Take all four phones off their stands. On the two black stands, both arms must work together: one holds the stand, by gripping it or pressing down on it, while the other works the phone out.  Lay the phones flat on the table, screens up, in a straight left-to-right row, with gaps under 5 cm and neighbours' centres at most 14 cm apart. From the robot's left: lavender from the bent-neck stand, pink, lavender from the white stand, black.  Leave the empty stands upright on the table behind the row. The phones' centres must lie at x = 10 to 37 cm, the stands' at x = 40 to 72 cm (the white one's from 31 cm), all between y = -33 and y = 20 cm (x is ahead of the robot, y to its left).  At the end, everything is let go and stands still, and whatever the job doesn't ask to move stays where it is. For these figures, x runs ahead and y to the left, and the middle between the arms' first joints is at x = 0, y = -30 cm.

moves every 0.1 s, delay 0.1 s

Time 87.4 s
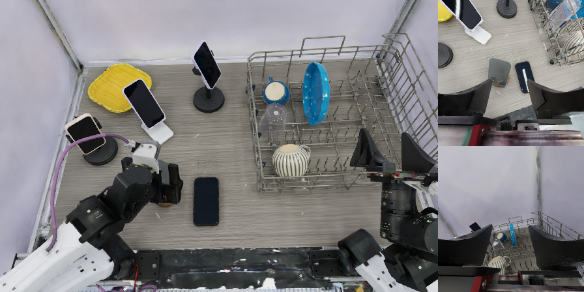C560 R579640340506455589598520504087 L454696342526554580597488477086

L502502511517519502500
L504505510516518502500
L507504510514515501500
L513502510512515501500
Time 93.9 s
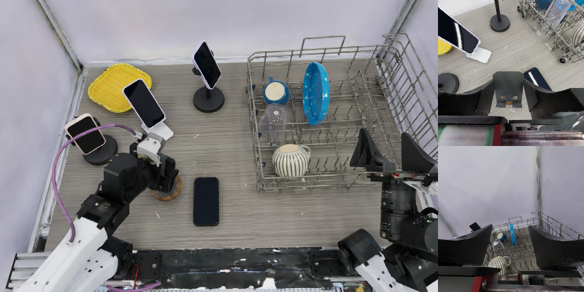C560 R579640340506455589598520504087 L456701355541546579589500454068

L523490529503503499490
L526487532507503497490
L529480535509504496490
L533477541510504495490
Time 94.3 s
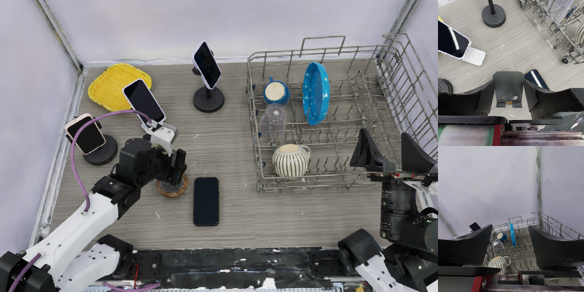C560 R579640340506455589598520504087 L461705361541555573587500451068

L533478543510504495490
L532477539510504495490
L533478540510505495490
L534478540509505495490
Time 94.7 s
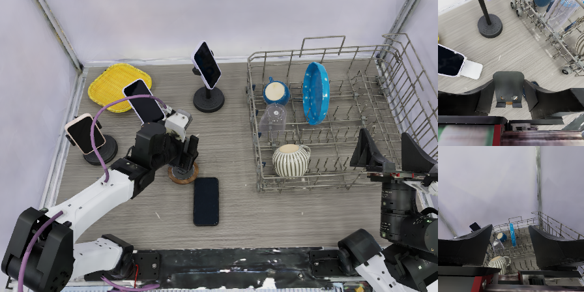C560 R579640340506455589598520504087 L469706372543554572586500448068

L532479537509506495490
L534479537508506495490
L535479537508507495490
L534479534507507495490
